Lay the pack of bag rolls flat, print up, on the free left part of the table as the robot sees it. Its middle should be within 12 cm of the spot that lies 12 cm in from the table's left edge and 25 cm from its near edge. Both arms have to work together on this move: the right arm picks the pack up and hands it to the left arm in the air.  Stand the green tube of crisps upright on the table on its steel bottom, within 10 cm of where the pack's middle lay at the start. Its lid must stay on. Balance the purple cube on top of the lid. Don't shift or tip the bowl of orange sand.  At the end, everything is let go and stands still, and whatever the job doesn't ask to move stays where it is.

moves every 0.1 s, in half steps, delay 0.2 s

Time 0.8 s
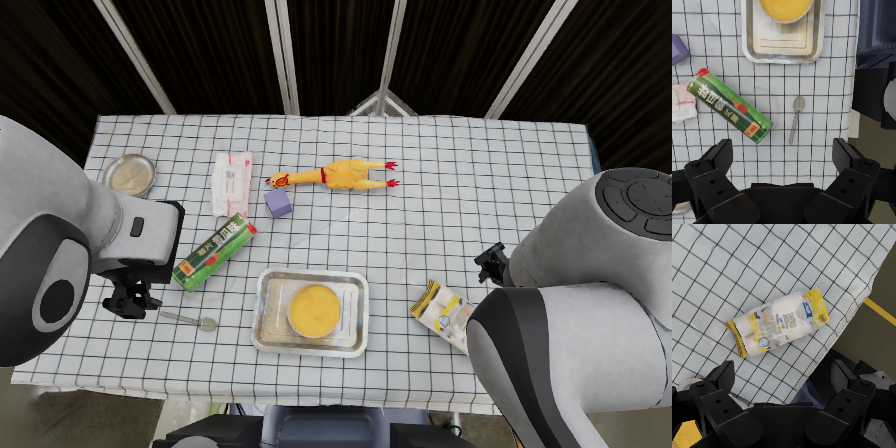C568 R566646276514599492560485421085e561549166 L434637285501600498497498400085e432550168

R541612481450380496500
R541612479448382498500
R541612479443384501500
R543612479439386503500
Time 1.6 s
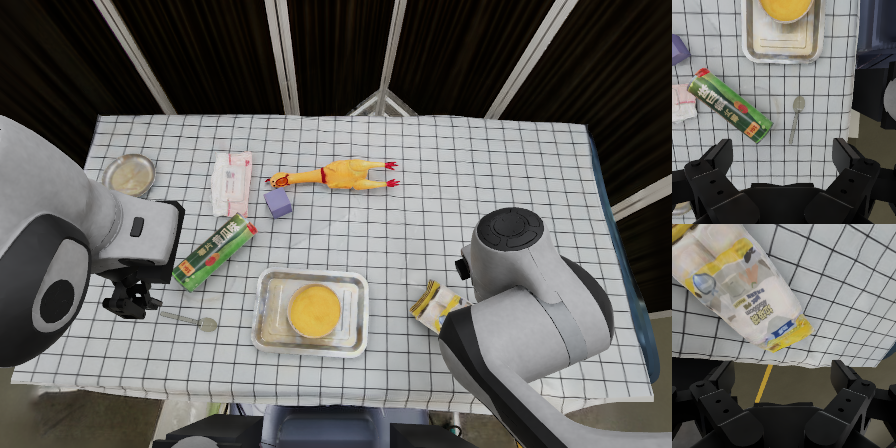C568 R578675269536590474589475538085e563543193 L434637285501600498497498400085e432550168

R529566493457438505500
R524550501467452504500
R517532506480470502500
R513520510488482501500
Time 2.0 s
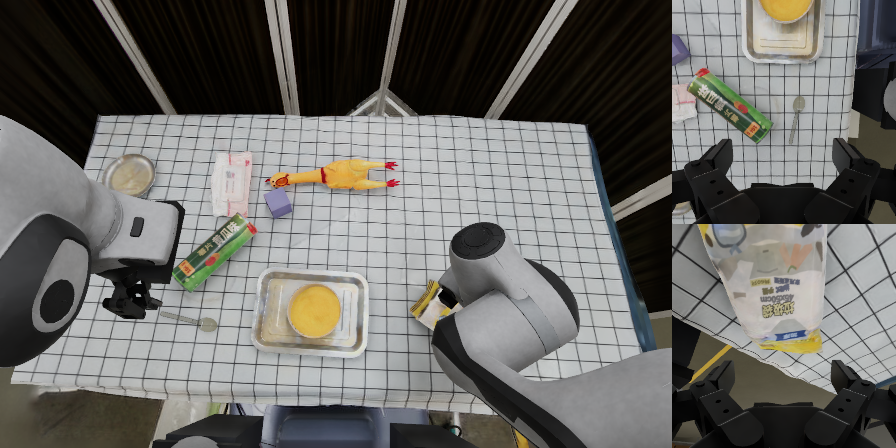C568 R582687265543584467568494573085e560543208 L434637285501600498497498400085e432550168

R511512509494488499500
R509508509496492500500
R509508507496494500500
R509508505498494500500
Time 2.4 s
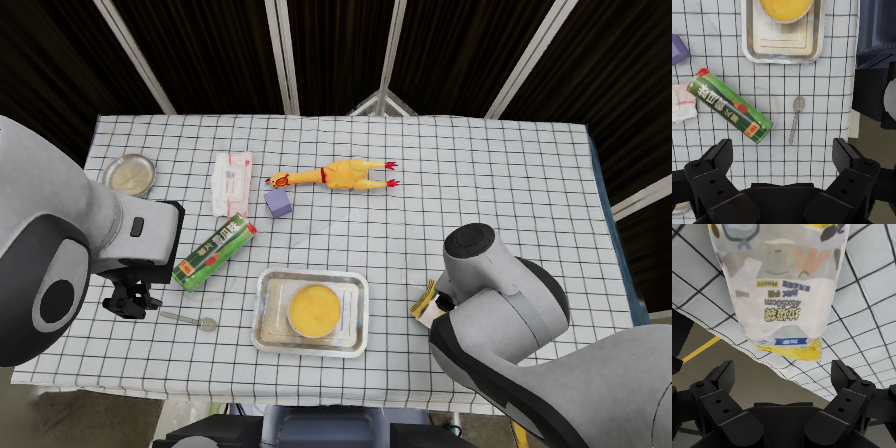C568 R583689265545582465562499578085e559544213 L434637285501600498497498400085e432550168

R507508505
R504508502
R502506502
hold
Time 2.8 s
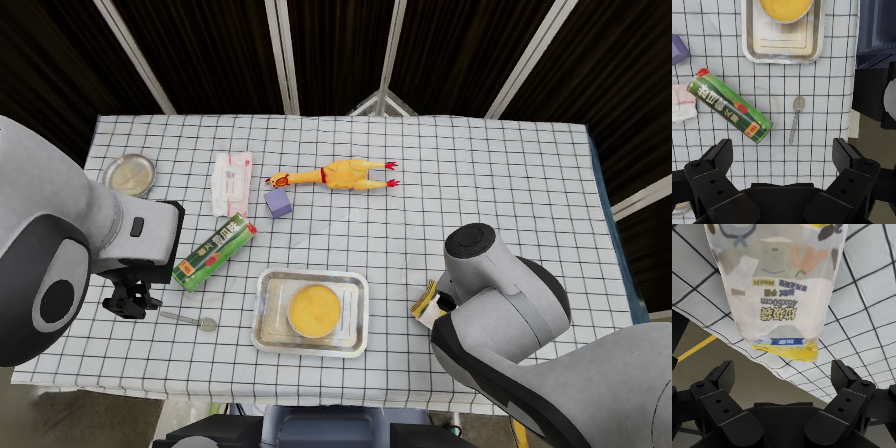C568 R584690266545582466560500580085e559544214 L434637285501600498497498400085e432550168

hold
hold
hold
hold
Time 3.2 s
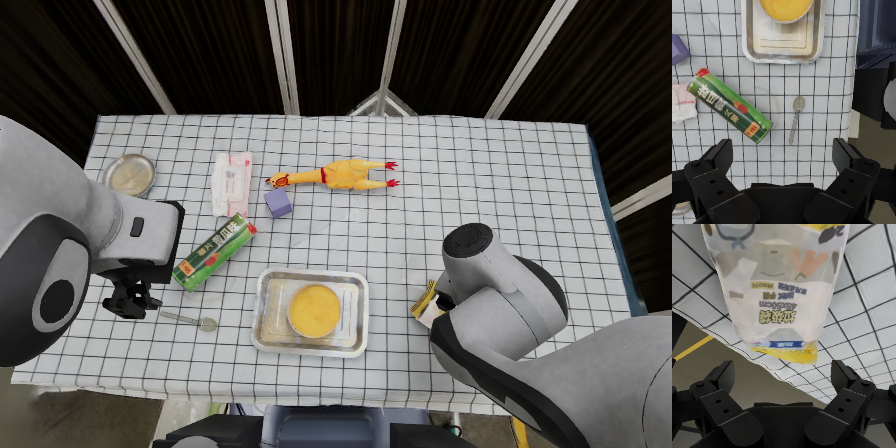C568 R584690266546582466560500580085e559544216 L434637285501600498497498400085e432550168

hold
R496506500
R492514503
R483534508
R475554511
R473562511
R472562513
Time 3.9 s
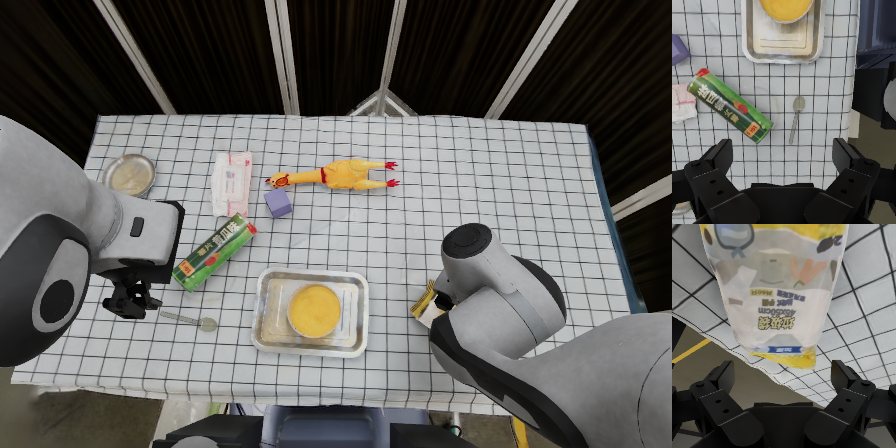C568 R583692267545583467559500581085e559545217 L434637285501600498497498400085e432550168

R477552511498504496500
R479542512498504496500
R483532510500506496500
R483526510502506496500
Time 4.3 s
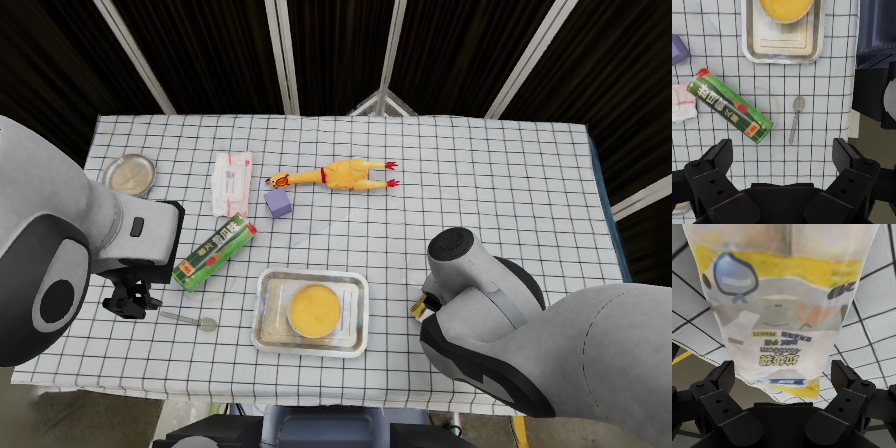C568 R580700268546582467557501582085e556547226 L434637285501600498497498400085e432550168

R481526510502506498500
R479526510502506498500
R481526510504506500500
R481524510504506500500
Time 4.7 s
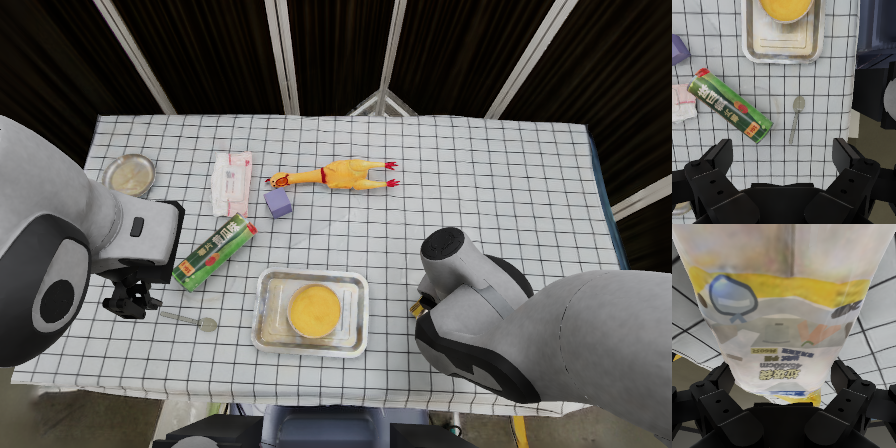C568 R580702269547581466557501582085e554549230 L434637285501600498497498400085e432550168

R481522510504506500500
R481520510504506500500
R481518508504508500500
R481518508504508500500
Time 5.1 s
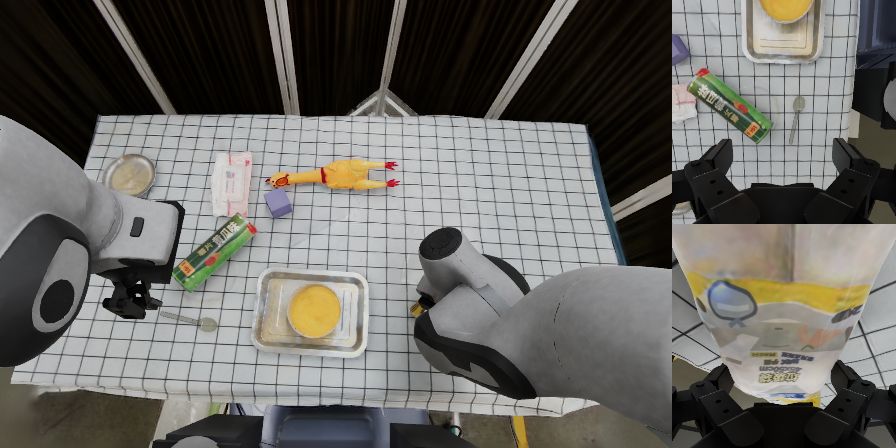C568 R580703269547581466557502582085e554550232 L434637285501600498497498400085e432550168

R481518508504508500500
R481518508504508500500
R483516508504506500500
R483514506504506502500
R483514506504506502500
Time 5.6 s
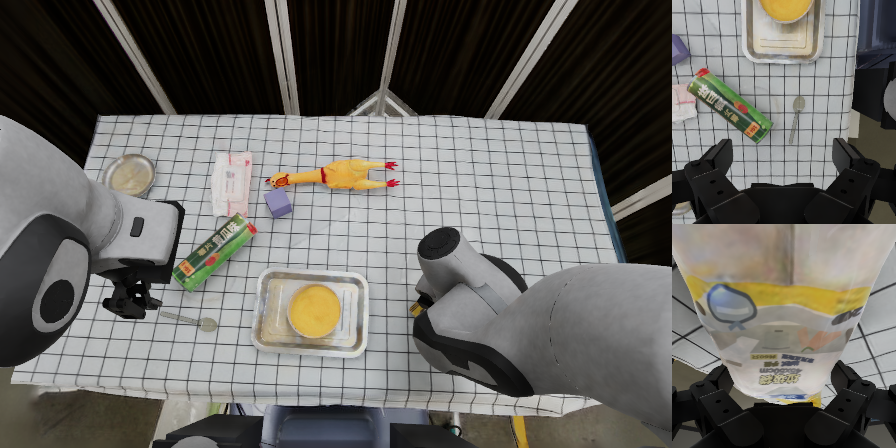C568 R579704269548581465558501582085e554550232 L434637285501600498497498400085e432550168

R483512506504504502500
R483512506504504502500
R483512506504504502500
R483512504
R485512504
R485512504
R485512504
R485512504
R485512504
R485512504
R485512504
R485512504502504500460
R485512504502504500460
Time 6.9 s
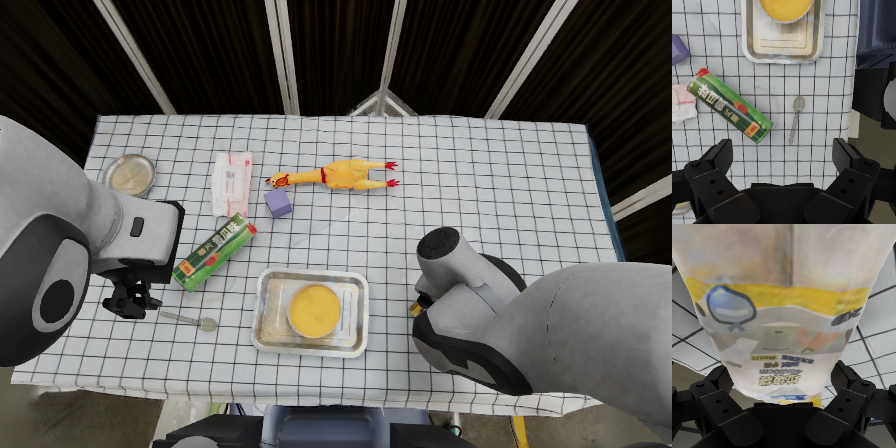C568 R579704270547581466558501582085e554550233 L434637285501600498497498400085e432550168

R486512502502506500460
R488512501502506500460
R488512501502506500460 L504502502500496498500
R488512501502506500460 L505502505501490494500
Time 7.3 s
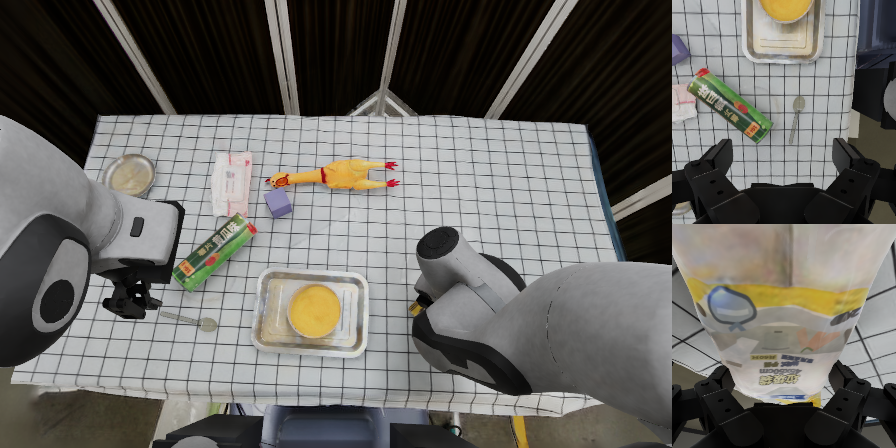C568 R579704270547581466558500582081e554550233 L434637285501600498497498400085e432550168

R488500501 L515506512502476486500
R488490501 L522508519503460478500
R486456502502506502490 L531514524503446470500
R486424502502506502490 L533520528500438466500
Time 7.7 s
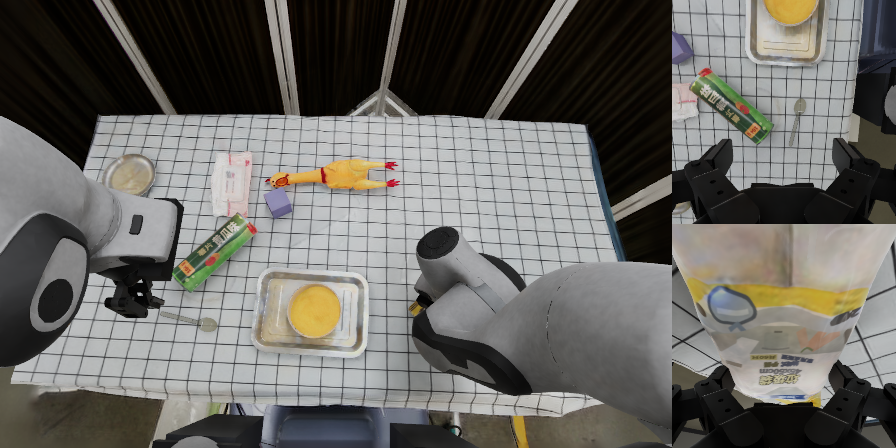C568 R579704270547581466558500582081e554550232 L435637286504600499502499400085e431550169

R471382509505518505490 L535526530496434461500
R456348511509528509490 L534532532493432461500
R423342523516550520490 L534532534489432458500
R396350532519568526490 L534532534487432458500
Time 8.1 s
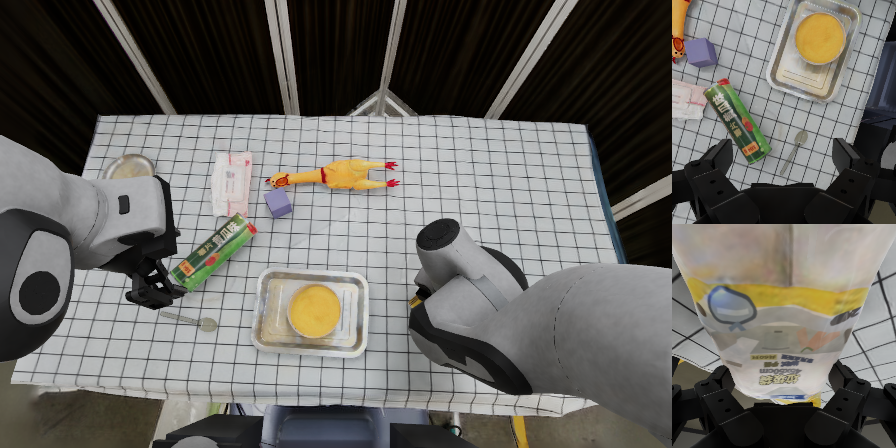C568 R577698272546581465562499579081e554549228 L441637290520598505530499405085e431549169

R370382541518586532490 L534532534483434458500
R357410550512600532490 L534532534481434457500
R351434553502608530490 L534530534477436457500
R348448557495612530490 L534530534475438457500
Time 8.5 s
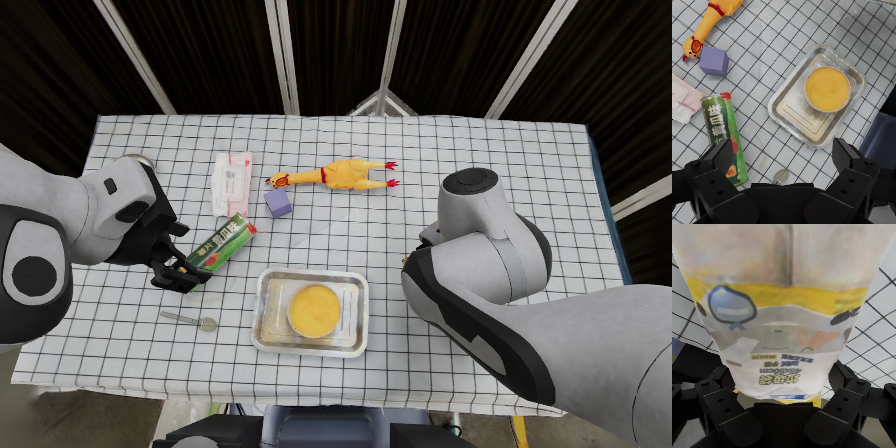C568 R562681280522590462585502552080e557544215 L446639294538592510558485420085e431548173

R348454561482612530490 L534530534471440454500
R345458564474610531490 L536530536469442454500
R345456568464608532490 L538530537465444454500
R345454572458604533490 L540530537463446453500
